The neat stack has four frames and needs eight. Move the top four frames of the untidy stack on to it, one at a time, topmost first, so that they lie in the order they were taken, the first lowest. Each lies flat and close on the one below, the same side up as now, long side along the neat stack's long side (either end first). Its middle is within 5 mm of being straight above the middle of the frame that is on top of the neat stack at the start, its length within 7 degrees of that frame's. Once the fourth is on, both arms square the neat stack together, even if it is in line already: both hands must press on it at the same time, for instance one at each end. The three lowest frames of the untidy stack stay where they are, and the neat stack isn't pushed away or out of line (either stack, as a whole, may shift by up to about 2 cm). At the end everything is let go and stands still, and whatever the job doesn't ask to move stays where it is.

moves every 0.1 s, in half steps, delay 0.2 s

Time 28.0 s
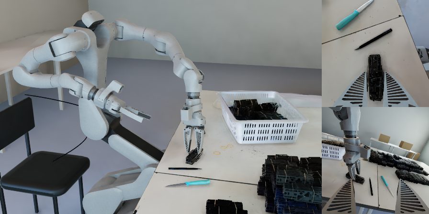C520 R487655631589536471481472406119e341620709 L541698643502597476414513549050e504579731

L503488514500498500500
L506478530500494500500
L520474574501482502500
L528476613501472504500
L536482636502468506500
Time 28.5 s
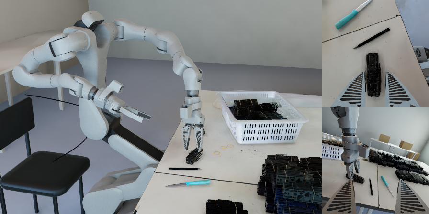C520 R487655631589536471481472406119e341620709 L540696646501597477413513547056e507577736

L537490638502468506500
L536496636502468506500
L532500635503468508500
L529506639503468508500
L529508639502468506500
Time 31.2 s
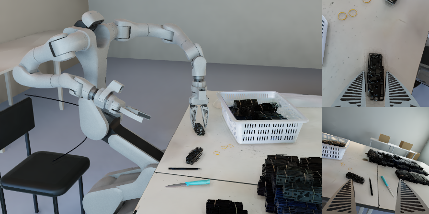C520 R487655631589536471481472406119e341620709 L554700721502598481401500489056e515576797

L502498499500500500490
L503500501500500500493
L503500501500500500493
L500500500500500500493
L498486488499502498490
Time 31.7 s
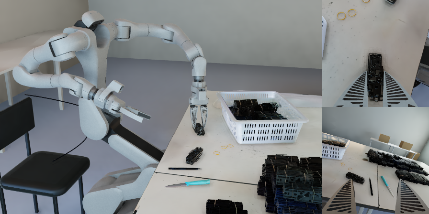C520 R487655631589536471481472406119e341620709 L553700721502598481401500490042e515576797

L495472474499506498490
L488464432501516496490
L480464397501524496490
L478470374500528494490
L477478370500530494490
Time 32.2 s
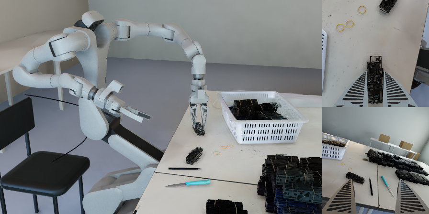C520 R487655631589536471481472406119e341620709 L553696715502598480400501495041e516575794

L472484363498532494490e503478384
L473486361498532494490e493480381
L475488358497530492490
L471496361497530492490
L469506367498530494490
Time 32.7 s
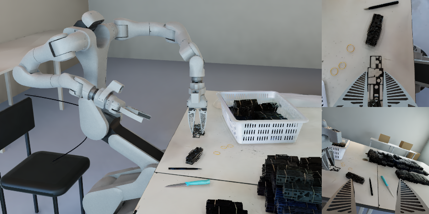C520 R487655631589536471481472406119e341620709 L548691679502598479403507522041e517570765

L471508366498530494490
L471518383499526496490
L470526400499524496490
L480528439499514498490
L483526466500508500504
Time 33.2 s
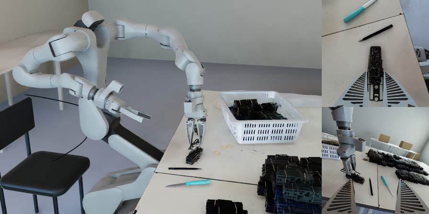C520 R487655631589536471481472406119e341620709 L544692651502597476410513542041e509572739

L492518490502504499490
L495510498500502500493
L498504501500500500493
L501502502500500500493
hold
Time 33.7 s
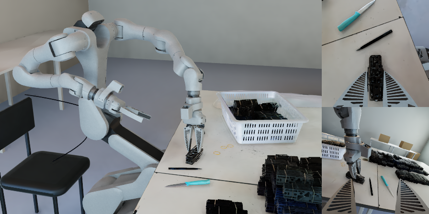C520 R487655631589536471481472406119e341620709 L541696642502597476414514549041e503577730

hold
L500504500
L502508499
L500506500500500500517
L500504500500500500517
L500500500500500500512
L500498500
L503488514500498500500
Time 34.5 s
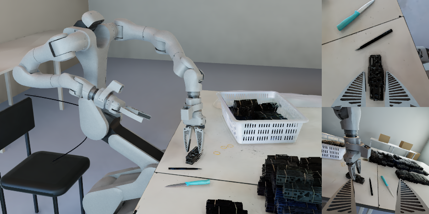C520 R487655631589536471481472406119e341620709 L541697642502597476414514549055e503577730

L506478528501494502500
L520476574501482504500
L527478609502476506500
L535486632504472505500
L535490632502470506500
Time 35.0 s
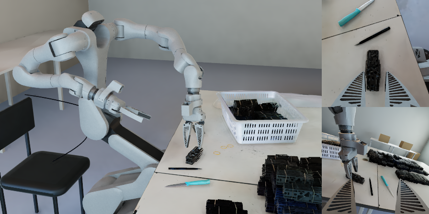C520 R487655631589536471481472406119e341620709 L541694651501597476411512544056e509574739

L532498635502470506500
L531502640502470506500
L530506638503470508500
L528510637503472508500
L526516631503472508500
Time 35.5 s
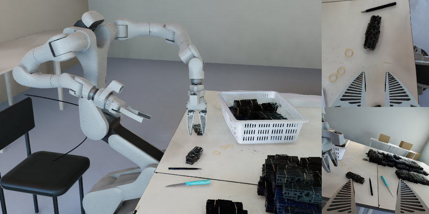C520 R487655631589536471481472406119e341620709 L548693683502598478403507522056e518571768

L523518628503472508500
L521524611502476506500
L516528596502478506500
L506528564501486504500
L502526535501492502500
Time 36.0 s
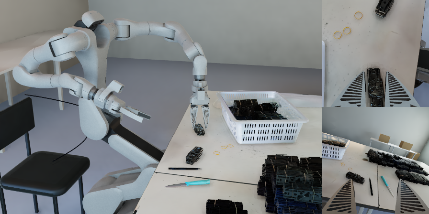C520 R487655631589536471481472406119e341620709 L554697712502598480400502500056e517573789

L498516513
L498508505
hold
hold
hold
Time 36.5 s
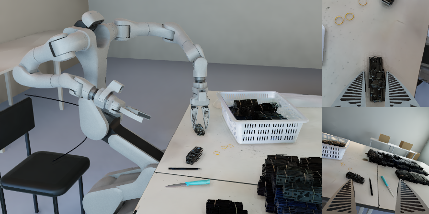C520 R487655631589536471481472406119e341620709 L554701718502598481400501495056e516575794

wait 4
L497500499500500500478
L498500501500500500478
L500500500500500500489
L500500500500500500494
L499500498500500500494
L499500498500500500494
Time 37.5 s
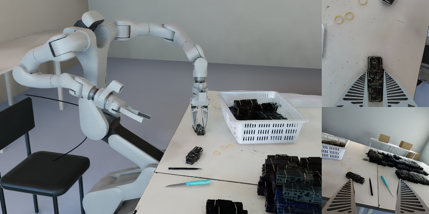C520 R487655631589536471481472406119e341620709 L554701719501598480400500495041e516575794

R509506497500498500487 L498486488500504500490
R521512494499494498487 L496472478
R548528487501488496460 L490460436499514496504
R570536481502482493465 L480456397500522494500
R579538476504484492460 L477462377500528494500
R579536476508486493474 L479470376500528494500
R579536478515488495460 L477478370497528492500
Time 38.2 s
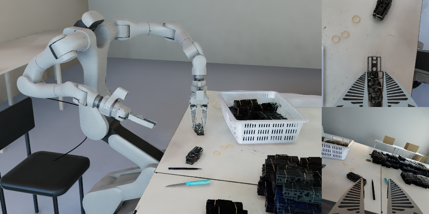C520 R497662628592534480489473404060e349634701 L551694704501598480400502506041e518572784

R580540475520492497475 L473484367497528492500
R580540473528496501477 L473490367498528494500
R579542472533498503489 L473494367500528494500
R573538474536498504500 L471498366499530492500
R568536478537500504500 L468504363497530492500
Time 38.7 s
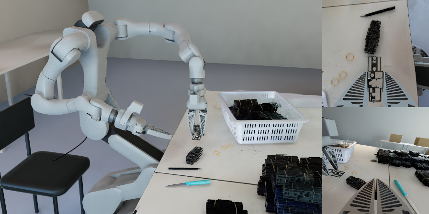C520 R515674624593535493496492400001e369652687 L547691673502598478404508528041e516570759

R559532481532500506500 L471514383498526494500
R549530482527500505500 L474522403499522496500
R531520487518500502500 L480524439499514498500
R519516493511502502500 L486524467499508498500
R508508497 L494516489
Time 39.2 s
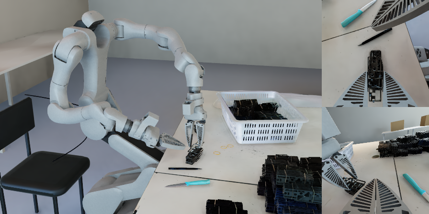C520 R529684619592540504496518402000e390659677 L542693645502597476413513547041e506574734

R504502499 L497506497
hold
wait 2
L503502501
L503504501
L502504499500500500517
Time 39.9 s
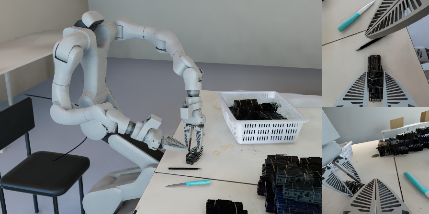C520 R531685619591541505495522403000e393660676 L540696642502597476414514549041e504576730

L502502499500500500517
L500498500500500500512
L501496502
L501484504
R500504500501500502500 L504472505
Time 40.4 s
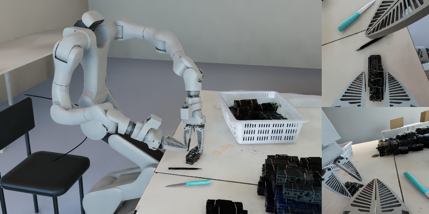C520 R531685619591541505495522403000e393660676 L541696642502597476414514549056e504576731

R501510502505500507500 L514454521490478508500
R501514504506498511500 L521444535481456518500
R504512505507498512500 L539460554476440521478
R505512507507498512500 L537482555472434523478
R508514510507498512500 L530506559475434524470
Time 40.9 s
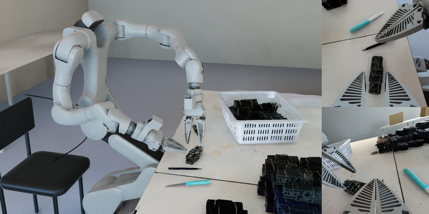C520 R530688619589546506493525403000e396660673 L542686644500594466406511531050e511574744

R508518510507498512500 L526518561477438525483
R506522511507500514500 L519526559475440526483
R505524509505500515500 L516530556475438526493
R505524507505500513500 L512542557475438526492
R504526505504500511500 L512546551473438527500
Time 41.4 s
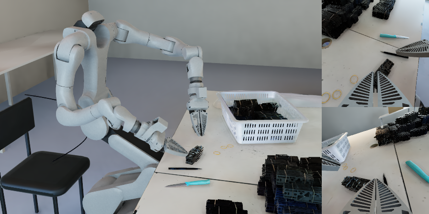C520 R531693621583555510490531406000e402660668 L549682653508582443403492475005e517593775

R505526507503498509500 L510562545475442526500
R504526505503498508500 L508576540477446523500
R503524503502500506500 L497578520486468514500
R504522505 L489574504496490508500
R502516506 L491548493
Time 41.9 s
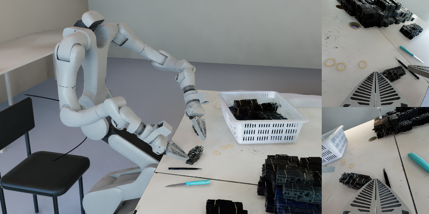C520 R532699622578561513488535407000e407660666 L552693662524571433429465438000e506616795

R503510503 L494524489
R501506502 L495508493
R499506503 L499502496
R499504503
hold
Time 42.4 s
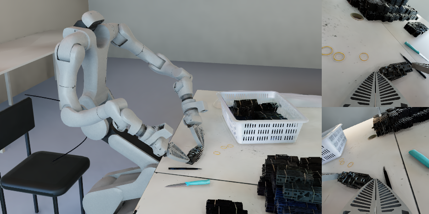C520 R532701623578561513487535407000e407660666 L550702662523571433431463437000e504621795

hold
hold
hold
hold
R510504509 L498502490
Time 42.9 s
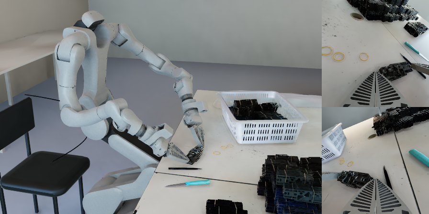C520 R532702623578562513488535407000e407660667 L550702661523571433431463437000e504621794

R517508517 L496504478
R514508516 L495504481
R508504510 L498504488
R506502506 L501504496
R505502507 L501502496
R505500507
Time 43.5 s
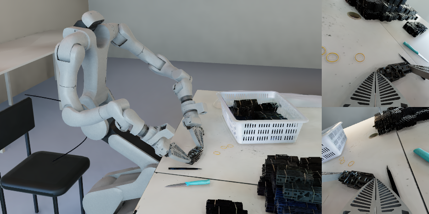C520 R534703626578562512487534407000e408660669 L549703658523570433431463437000e504622792

R503500508
R503500508
R503500508
R503500508
R503500508
R503500508
R503500508
R499498503 L499498504
R497494497 L502496510
R493478492 L505478515
R490462484 L508462516
R493438481500500500530 L511444519502500499530
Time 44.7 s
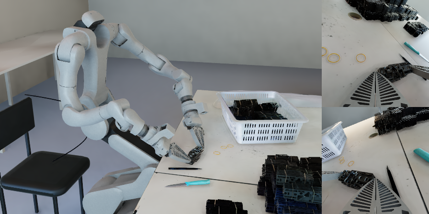C520 R534703626577562512487534407000e408659668 L550703658524570433431463437000e504621792

R493426481501500496530 L510432522502500499530
R498446488502500499521 L507454514501500497521
R496462495501500502534e459486392 L505468513502500499534
R496458495501500504532e450478367 L502466512503500501532
R487470481500502506517e457478381 L505472509502500499518
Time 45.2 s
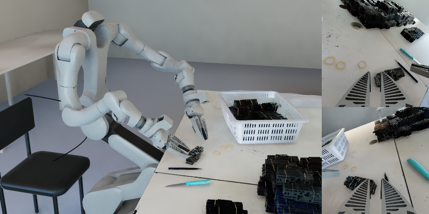C520 R533691623579560512488534407036e409659662 L552690661524570433432463437035e506617796

R482478481498502507500e468480412 L502490506
R485486482e482486445 L498500505
R489496483 L498500505
R496500495 L498500505
hold
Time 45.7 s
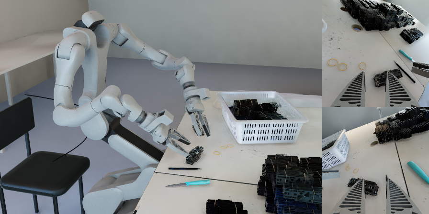C520 R532687622577562512487534407059e403656648 L552686662524570433432464437058e506615797

hold
hold
hold
hold
hold
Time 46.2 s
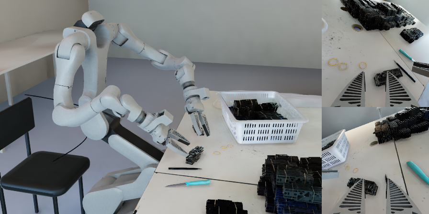C520 R532687621577562512487534407059e403656647 L552686663524571434431464437058e506615797

hold
hold
hold
hold
hold
